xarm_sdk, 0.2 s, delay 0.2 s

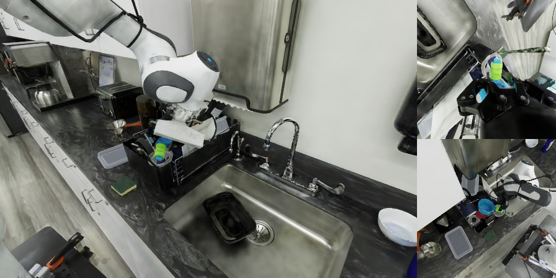R 486 4 365, -3 54 -84, -58 67 46, 54. Camera 67 -451 742, 72 46 -51, 52 -85 -3
arm.set_servo_cartesian([486.1, 3.9, 364.7, 151.3, 17.1, -148.4])
arm.set_gripper_position(521)

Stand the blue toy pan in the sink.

arm.set_servo_cartesian([485.2, 10.6, 350.8, 152.4, 17.5, -148.6])
arm.set_gripper_position(524)
